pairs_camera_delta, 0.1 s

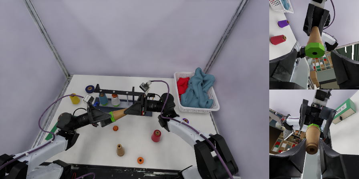R -37 104 646, -100 -9 -2, -3 13 99, 32. L -116 133 642, 93 -35 8, -7 -40 -91, 89. Camera 849, 0 -63 -77

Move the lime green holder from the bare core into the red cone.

R: position x=+0 y=+0 z=+0 rotation rx=-0.1 ry=+0.0 rz=+0.0 grip=-32 | L: position x=+1 y=-5 z=-2 rotation rx=+1.9 ry=-0.3 rz=-0.3 grip=+1
